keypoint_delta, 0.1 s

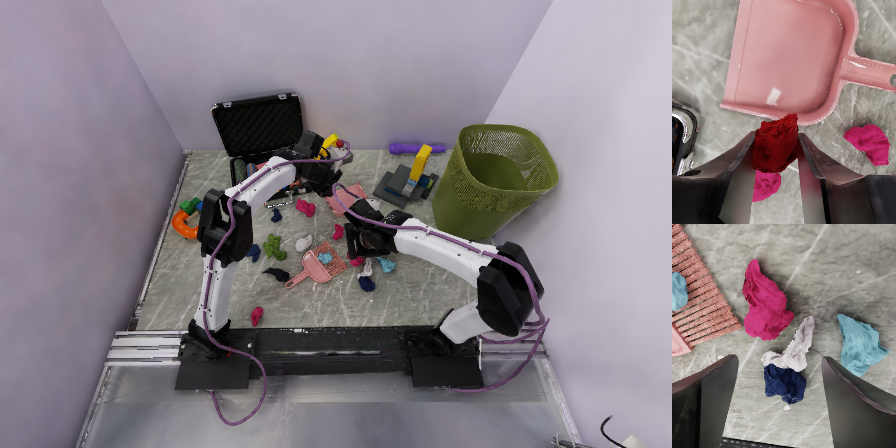R 99 768 369, -10 90 42, 98 3 18, 64. L -7 748 585, 55 76 34, 54 -2 -84, 30. Camera 858, 2 86 52, 100 -2 0

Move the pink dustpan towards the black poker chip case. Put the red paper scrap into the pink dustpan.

R505500469506503505516498498 L538516509479502532510499482
